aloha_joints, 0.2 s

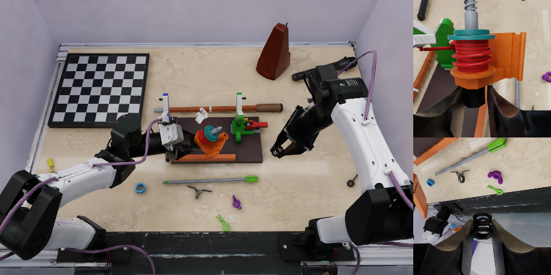R joints 7 79 76 -80 -22 43, 208 -192 197, 5 38 -92, -56 -75 -34, 21. L joints -31 77 29 37 46 18, 254 23 158, 23 -96 -14, -96 -21 -17, 25. Camera -165 -13 957, 48 1 -88, 0 -100 -1
[-0.536, 1.349, 0.507, 0.644, 0.797, 0.314, 0.29, 0.119, 1.387, 1.328, -1.400, -0.385, 0.744, 0.24]

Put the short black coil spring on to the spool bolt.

[-0.536, 1.349, 0.507, 0.644, 0.797, 0.314, 0.15, 0.262, 1.525, 1.533, -1.404, -0.507, 0.913, 0.12]
